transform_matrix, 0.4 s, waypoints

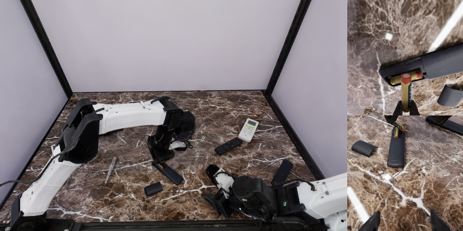R 128 -124 56, 52 63 -57, 77 -64 0, 57. L 239 62 49, -5 23 -97, -89 -45 -6, 10. Camera -174 -20 663, 73 3 -68, 4 -100 -1
right matrix: 0.363 0.771 0.523 0.128 0.443 -0.637 0.631 -0.124 0.820 0.002 -0.573 0.056; gripper: 0.057
left matrix: 0.450 -0.892 -0.049 0.239 -0.864 -0.448 0.231 0.062 -0.228 -0.062 -0.972 0.049; gripper: 0.010

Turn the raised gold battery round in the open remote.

right matrix: 0.367 0.768 0.525 0.128 0.443 -0.640 0.627 -0.124 0.818 0.003 -0.575 0.056; gripper: 0.058
left matrix: 0.959 -0.282 0.041 0.234 -0.284 -0.936 0.208 0.049 -0.020 -0.211 -0.977 0.058; gripper: 0.007
